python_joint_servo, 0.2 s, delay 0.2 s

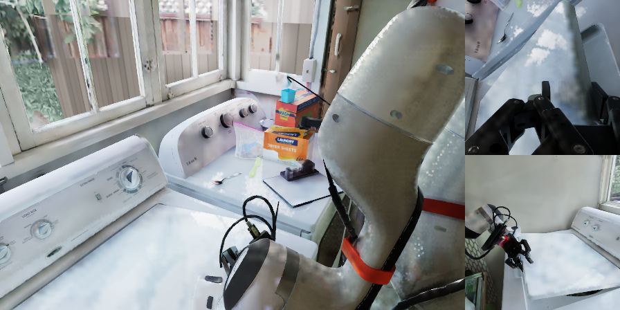R joints 8 -12 32 -167 -59 111 28, 304 -22 73, 31 -85 -42, -67 12 -74, 46. Camera 130 475 606, 34 -83 -44, -93 -38 0
arm.servo_j([0.145, -0.209, 0.552, -2.908, -1.035, 1.936, 0.485])
arm.gripper.move(0.046)

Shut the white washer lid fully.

arm.servo_j([0.131, 0.019, 0.574, -2.800, -1.093, 1.785, 0.638])
